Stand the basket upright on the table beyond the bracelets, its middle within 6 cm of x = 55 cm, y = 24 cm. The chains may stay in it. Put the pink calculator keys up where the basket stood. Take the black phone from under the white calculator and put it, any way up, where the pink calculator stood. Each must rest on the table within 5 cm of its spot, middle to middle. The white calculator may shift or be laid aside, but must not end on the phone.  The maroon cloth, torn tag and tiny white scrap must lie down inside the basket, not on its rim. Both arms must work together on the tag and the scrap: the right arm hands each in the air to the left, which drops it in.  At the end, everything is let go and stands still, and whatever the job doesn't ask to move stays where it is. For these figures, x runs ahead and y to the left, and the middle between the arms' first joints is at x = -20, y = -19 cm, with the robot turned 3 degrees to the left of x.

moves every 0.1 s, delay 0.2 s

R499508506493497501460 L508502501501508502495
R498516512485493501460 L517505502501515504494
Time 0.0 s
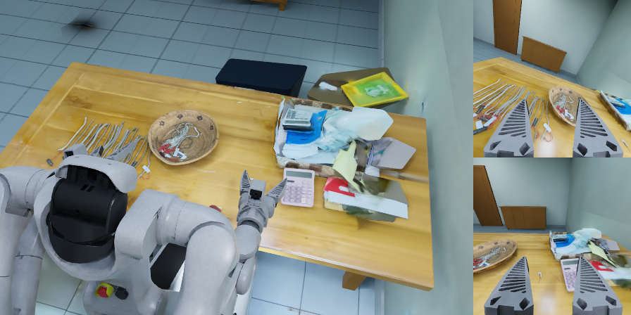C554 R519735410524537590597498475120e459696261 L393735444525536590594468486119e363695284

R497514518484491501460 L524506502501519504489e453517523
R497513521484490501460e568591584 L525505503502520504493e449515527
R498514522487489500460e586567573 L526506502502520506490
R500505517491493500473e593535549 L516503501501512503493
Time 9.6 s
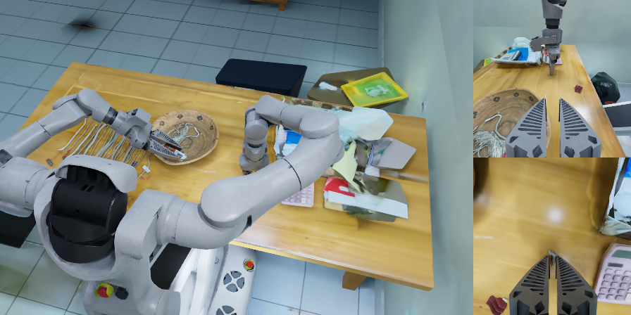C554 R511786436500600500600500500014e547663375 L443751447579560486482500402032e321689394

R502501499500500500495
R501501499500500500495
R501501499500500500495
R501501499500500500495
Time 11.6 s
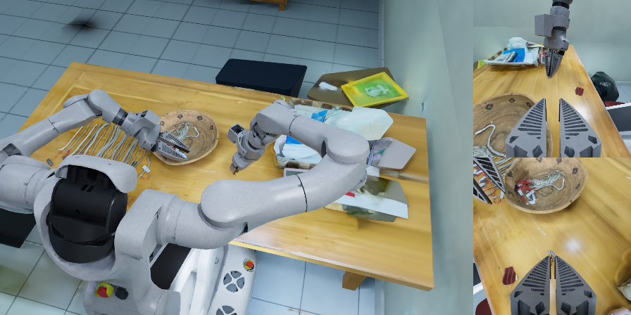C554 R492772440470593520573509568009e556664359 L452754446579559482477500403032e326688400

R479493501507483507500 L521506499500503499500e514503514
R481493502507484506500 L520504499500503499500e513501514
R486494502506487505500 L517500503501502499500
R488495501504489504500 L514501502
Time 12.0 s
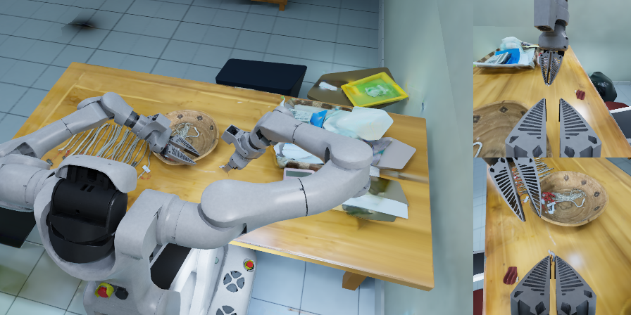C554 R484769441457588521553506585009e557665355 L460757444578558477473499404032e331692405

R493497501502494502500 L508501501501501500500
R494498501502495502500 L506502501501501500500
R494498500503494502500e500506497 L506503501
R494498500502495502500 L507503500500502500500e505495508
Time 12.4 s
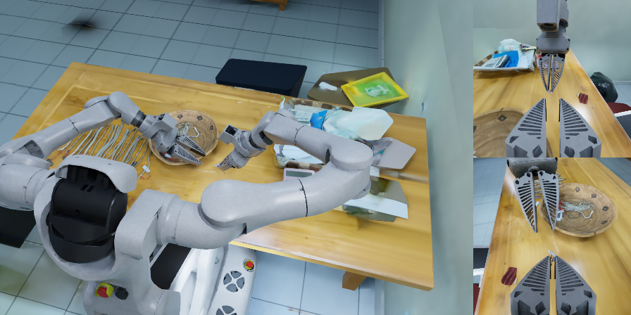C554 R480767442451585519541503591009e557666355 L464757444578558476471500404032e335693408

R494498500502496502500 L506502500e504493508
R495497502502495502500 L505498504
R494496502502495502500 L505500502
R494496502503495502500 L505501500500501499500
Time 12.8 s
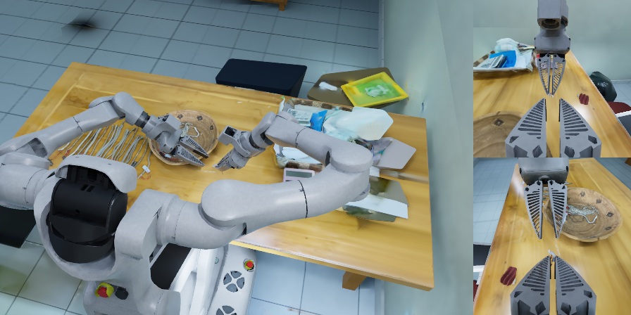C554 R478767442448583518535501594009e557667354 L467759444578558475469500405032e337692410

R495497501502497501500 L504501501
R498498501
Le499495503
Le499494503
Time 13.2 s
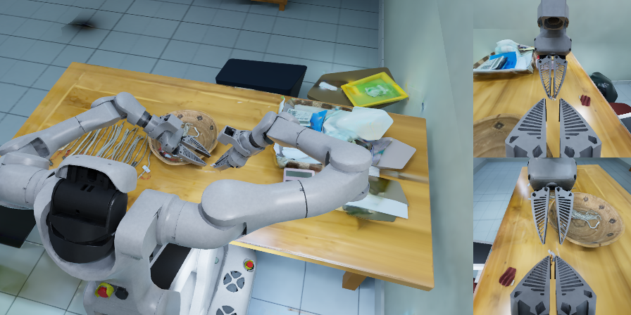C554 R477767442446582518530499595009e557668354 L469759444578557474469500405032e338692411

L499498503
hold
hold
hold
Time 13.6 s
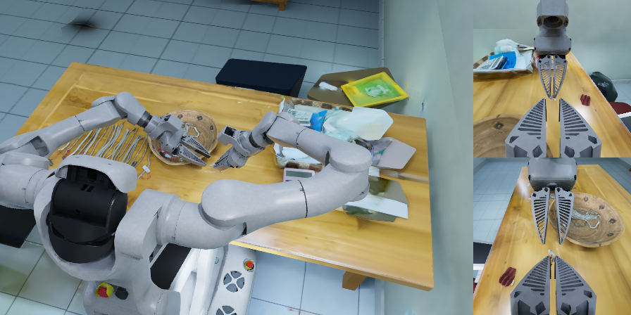C554 R477767442446582518530499595009e557668354 L468759444578557474469500405032e338691411

hold
hold
hold
L504504498
L507507497
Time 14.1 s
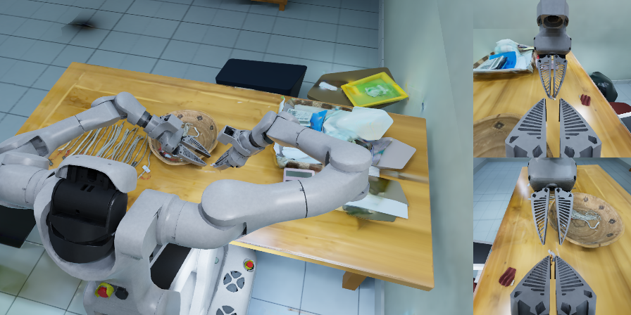C554 R477766442446582518530499595009e557667355 L468759444578557474469500405032e338691412

L507507497
L505507498
L504507498
L503507498
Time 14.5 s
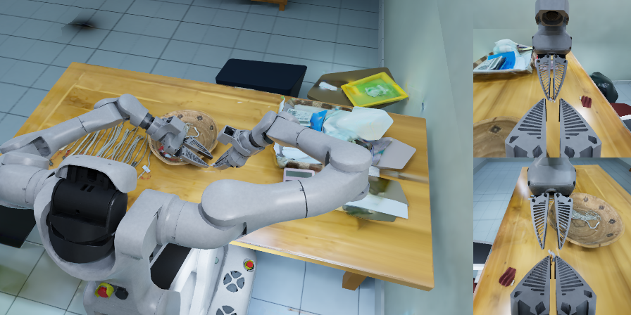C554 R477766442446582518530499595009e557667355 L471761443578557474468500405032e339692412

L503506498
L503506498
L503507498
L502506499
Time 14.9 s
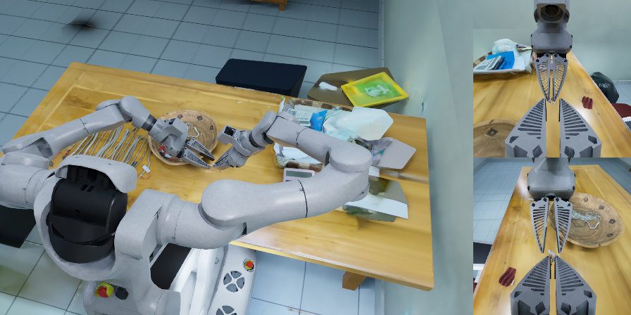C554 R477766442446582518530499595009e557667355 L473762442578557474468500405032e340693412

L500505500500500501495e501497503
L499504500500500501495e500496502
L499500502500499500495
L500500502500499500495
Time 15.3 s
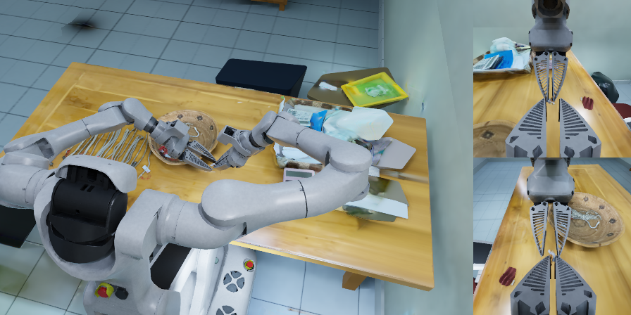C554 R477767442446582517530500595009e557667355 L473763441578557474468500405029e341693412

L499501500500500500495
L499502500500500500495
L499501500500500500495
L500501499500500500495
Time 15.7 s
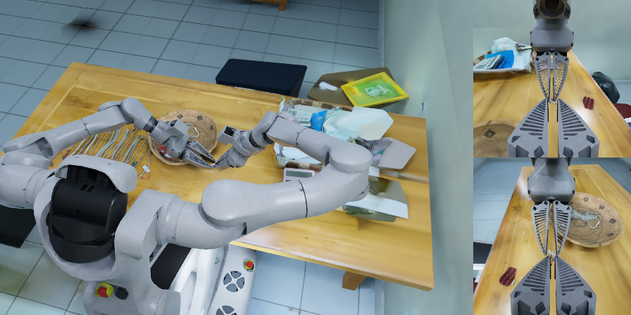C554 R477766442446582517530500595009e557667355 L473763442578557475469500405021e341693413

L500501499500500500495
L500501500500500500495
L500500500500500500495
L500500500500500500495
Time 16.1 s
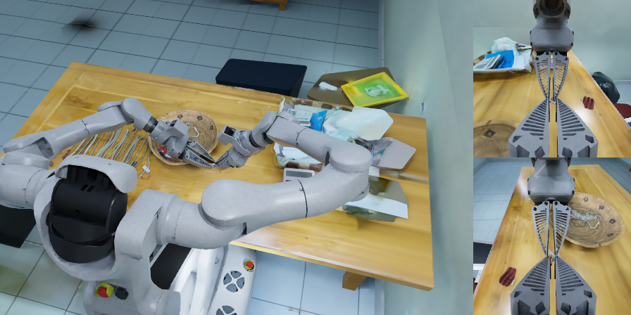C554 R477766442446582518530500595009e557667355 L473763442578557475469500405016e341693413

L500500500500500500509
hold
hold
hold
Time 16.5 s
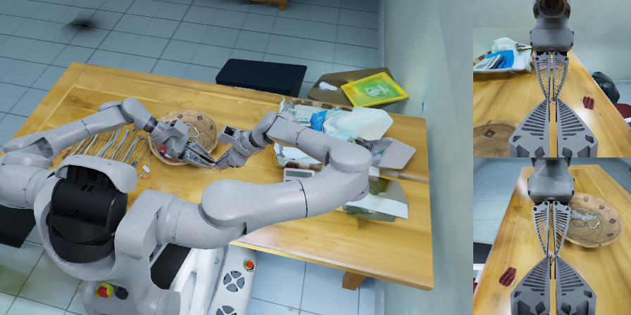C554 R477766442446582518530500595009e557667355 L473763442578557475469500405016e341693413

R500500500500500500527
R500500500500500500527
R500500500500500500516
L500500500500500500495
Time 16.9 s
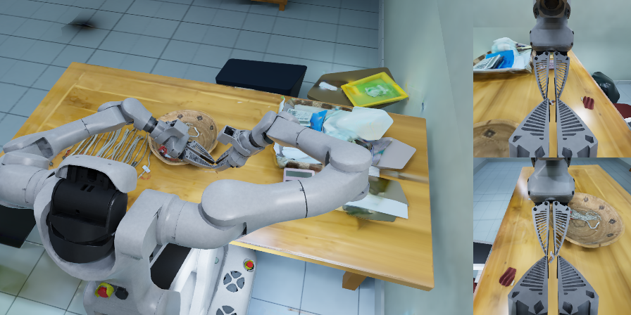C554 R477766442446582518530499595027e557667355 L473763442578557474469500405015e341693413

L500500500500500500495
L500500500500500500495
L500500500500500500495
hold
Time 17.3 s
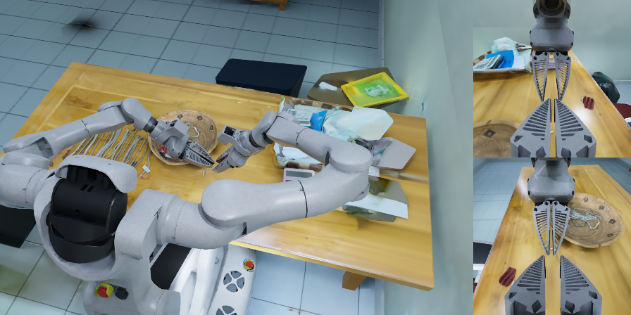C554 R477766442446582518530499595036e557667355 L473763442578557474469500405006e341693413

hold
hold
R498502501498504498495 L486497503500499500508
R496503502496508496495 L472493507500498501508
R495504500495509496495 L464491508500497501508
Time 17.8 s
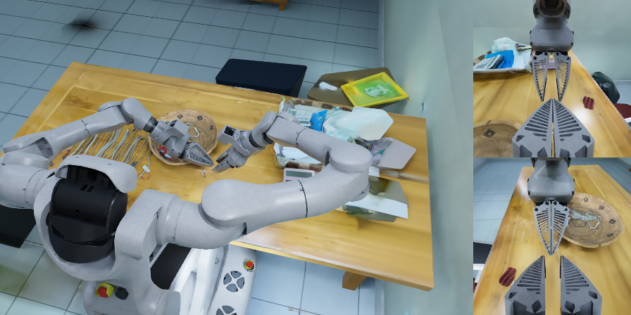C554 R476766442446582518531500595035e557667355 L472763442578557475469500405000e340692412

R497503499497506497495 L477495504
R497503499497506497495 L476496503500499500509
R496504500496508496495 L471492505500499500509
R495505500495509495495 L464492508500497501505
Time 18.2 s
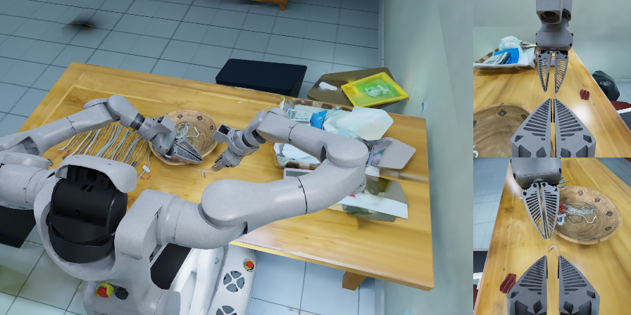C554 R475768443453586520543503590025e555666359 L461760445579558477472501404008e332687408

R497504498496505497495 L477495504
R497505497496505497495 L477496504499499501508
R497506498495509496500 L471492505500499500508
R496507498494510495500 L465491509500497500505
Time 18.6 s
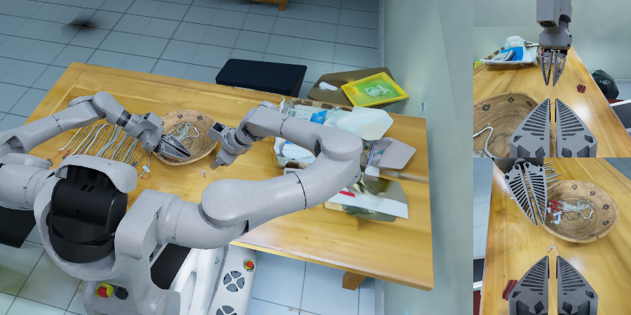C554 R473768444458589520551505586017e553666364 L451758448579558480475500403013e327683405

R498506497496505497500 L477496504
R498506497497505497500e493507510 L476496505500498501515
R497507498495509496500 L470492507500498501515
R496510496493509495500 L464492509500497501508
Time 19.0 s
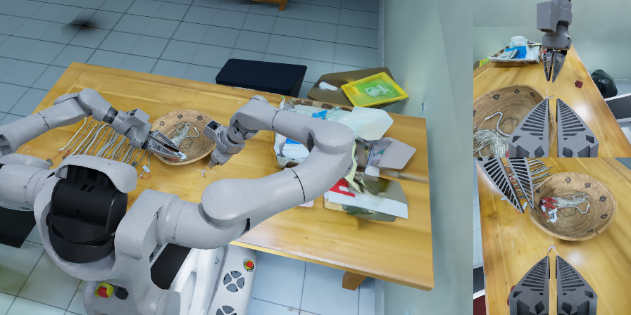C554 R472769445465591520561506579015e550666370 L440756450579559482477500403021e322678401

R497507497496505497500 L477495505
R497505498497505497500 L476495505
R496506498495508496500 L472492506500498500500
R496506499495508496500 L471492508
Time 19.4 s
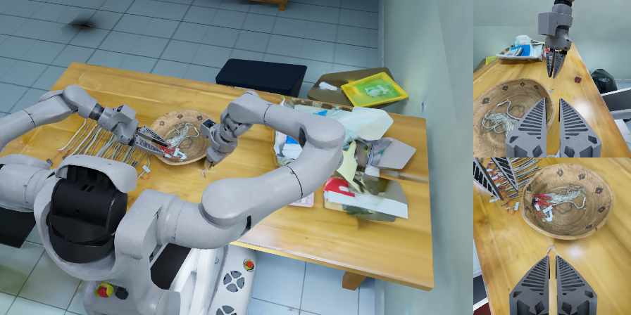C554 R470771445472594518570507571015e546668376 L428753453579559484480500402031e318672398

R497505498497506497500 L476496505500498501500e495495491
R495506499495509496500 L487497503e497501494
R493507500493513494500 L495505497
R493509501493514493500 L499503498
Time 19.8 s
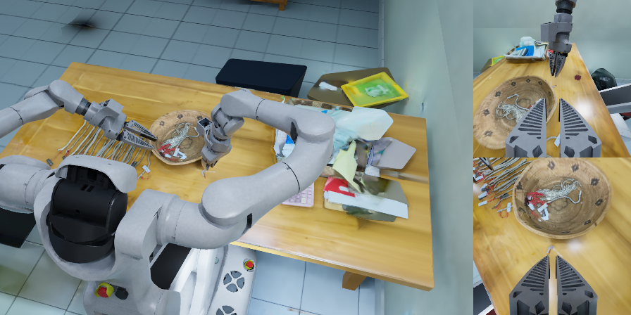C554 R469772445478596516578507562015e541668381 L420749456579560487482501402031e316668395

R492508502493514493500
R493506503494513494500
R494505504495511494500
R496505503496509495500
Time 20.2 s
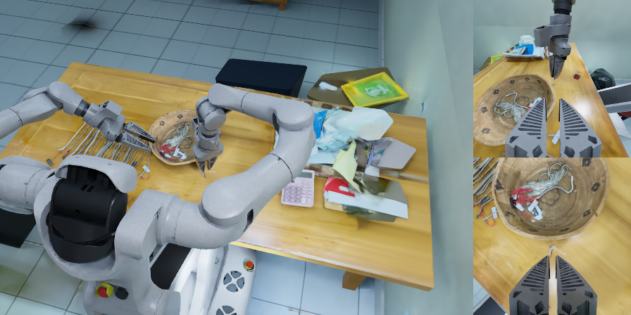C554 R466775445490599508590505542015e531668390 L419750455579560486483500402031e316669395

R498503502498505497500
R499503501498505498507e489487509 Le500506498
R498504500496507497507e485484511 Le500507498
R495499506497507497500 L500504497
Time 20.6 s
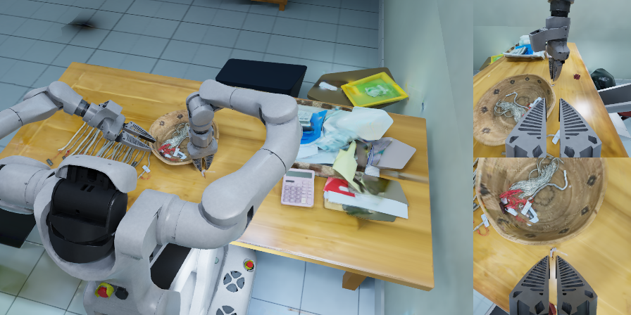C554 R464777445495600504594503534016e525667395 L419750456579560487483501402031e316669395

R497501505497507496500
R500503502498504497500 L500498502
R500503500e496493503
R501503497e500493501
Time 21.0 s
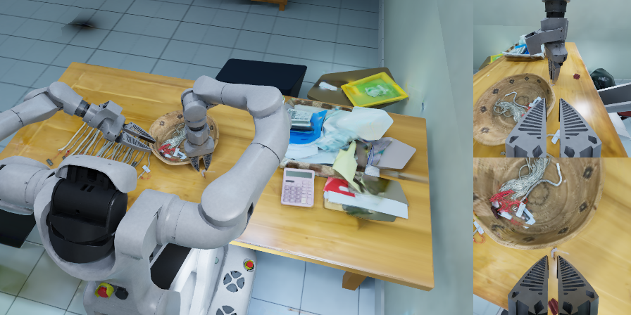C554 R463777447499600500597500524021e519664398 L419751455579560486483500402031e316670394

hold
hold
hold
hold
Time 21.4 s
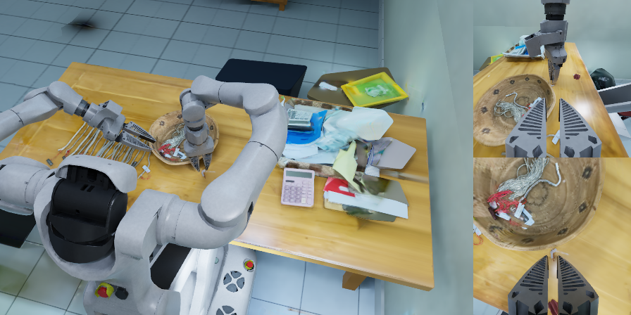C554 R463777447501600500597499524021e518662399 L419750455579560486482500402031e316671394

hold
hold
hold
hold
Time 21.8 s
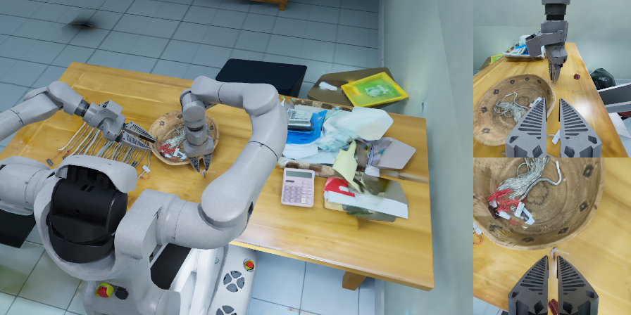C554 R463777446500600500597500524021e518663399 L419750455579560486483500402031e316671394

R501506499500499500500
R502511498501498500500
R503511498
R502511497500499500500e498497501
R502511499e496496502
R501505504501498500500
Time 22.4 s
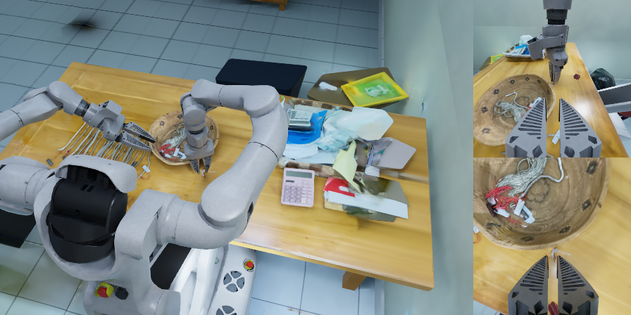C554 R463782444500600499597501525021e518663399 L419750455579560486483500402031e316671394

R502503504
R503504501
R503506500
R503507499
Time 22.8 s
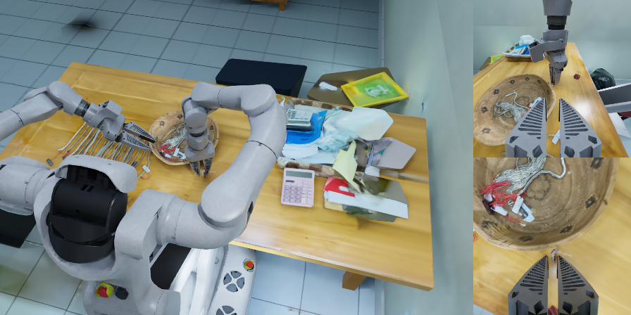C554 R463783445499600500596501527021e518663399 L419750455579560486483500402031e316671394

R502506499
R502505500e496497502
R502505500e496496502
R500501504
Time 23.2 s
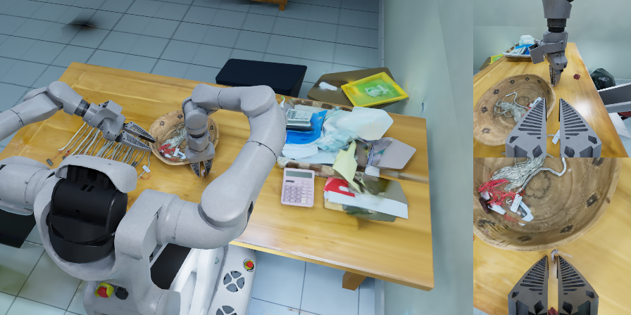C554 R463785444499600499596501527021e517663399 L419750455579560486483500402031e316671394

R500501504
R500502504
R501502504
R501501504
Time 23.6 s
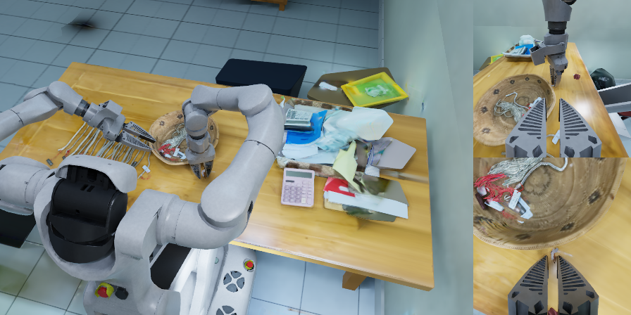C554 R463785444500600499596500528021e517662399 L419750455579560486483500402031e316671394

R500501504
R500501504
R501501504
R501501504
R500501504
R500501504
R501501504
R501501504
R500501504
R500501504
R501501504
R501501504
R500500504
R500500504
R501501504
R501501504
R500500504
R500500504
R501501504
R501501504
R500500504
R500500504
R501501504
R501501504
R500500504
R500500504
R501501504
R501501504
R500501504501500500495
R500501504501500500495
R501500504501500500495
R502500502501500499495
R502500502501500499495
R503500502500500499495
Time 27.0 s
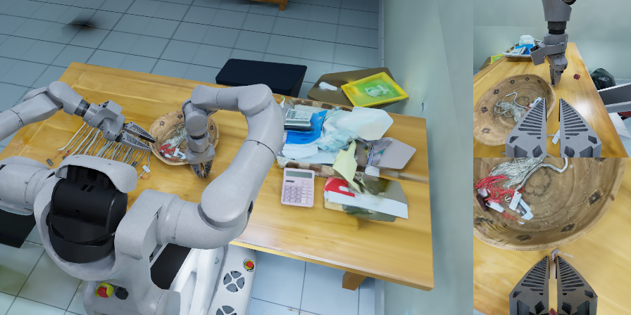C554 R463785445499600500596501527014e517662400 L419750455579560486483500402031e316671394

R503500501500500499495
R502501500500500500495
R501501499500500500495
R501500501500500500495
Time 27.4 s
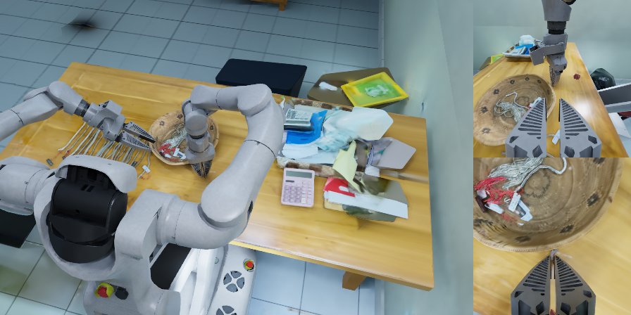C554 R463785445500600500596500527007e516662400 L419750455579560486483500402031e316671394

R501500501500500500509
R502486500501497501500
R503471499503494502500
R502472502503495502500
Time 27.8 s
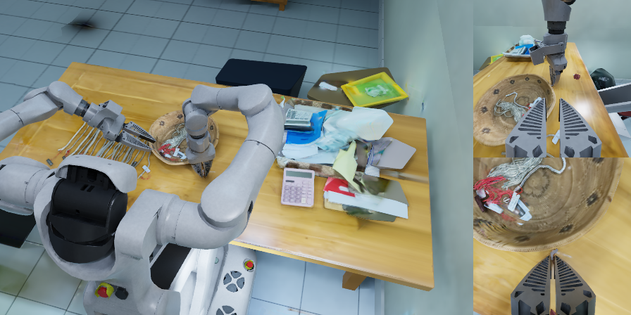C554 R464784444500600500596500528007e518661399 L419750455579560486483500402031e316671394

R504482503505492505500
R506489501507487507500
R507490498507485508500
R507489498507485508500
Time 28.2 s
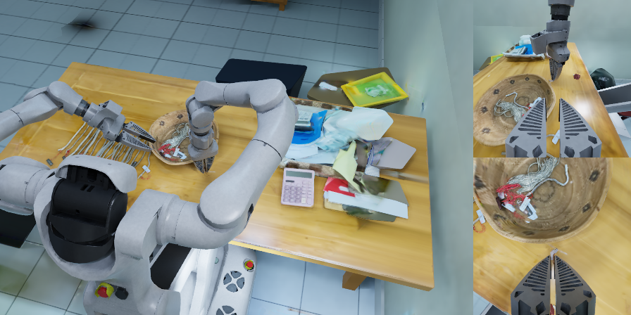C554 R466777445495600506592502539007e525656396 L419750455579560486483500402031e316671394

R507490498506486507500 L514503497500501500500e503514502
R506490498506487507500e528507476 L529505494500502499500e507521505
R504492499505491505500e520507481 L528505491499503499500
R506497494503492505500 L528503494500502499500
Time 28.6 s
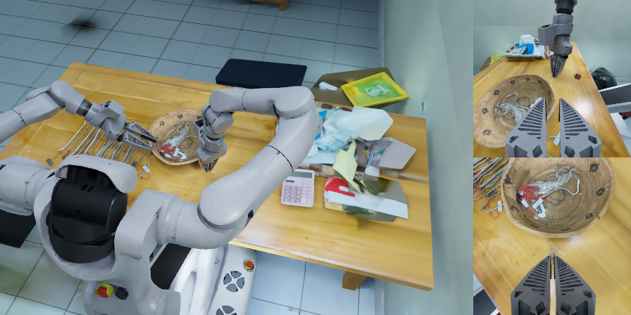C554 R468774445483598513581506559007e537656387 L422751455579560486482501402031e317673395

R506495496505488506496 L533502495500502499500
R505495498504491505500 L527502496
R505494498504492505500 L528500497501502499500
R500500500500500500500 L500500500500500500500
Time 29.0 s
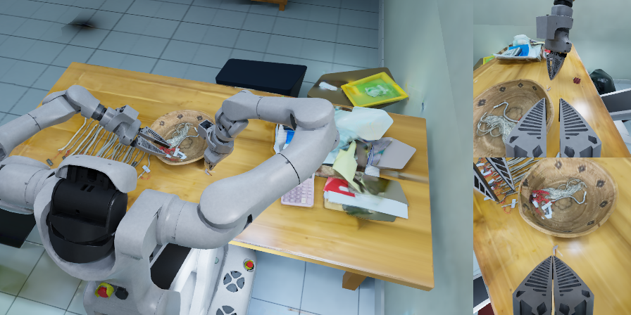C554 R470772444474595516570507571000e544657380 L433754451579559482479499402031e320679397

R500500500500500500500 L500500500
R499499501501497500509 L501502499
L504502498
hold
